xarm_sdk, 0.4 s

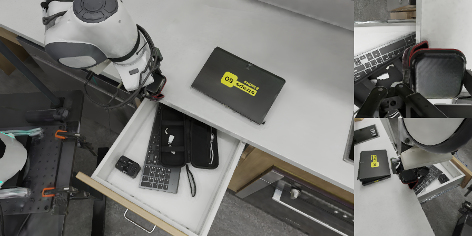R 502 165 78, 18 21 -96, 51 82 27, 69. Camera 557 -244 658, 2 44 -90, 100 -6 -1
arm.set_servo_cartesian([501.9, 164.7, 77.8, 164.3, 2.1, 147.3])
arm.set_gripper_position(721)

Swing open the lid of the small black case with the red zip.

arm.set_servo_cartesian([522.4, 207.9, 92.4, 160.5, 0.1, 148.0])
arm.set_gripper_position(307)
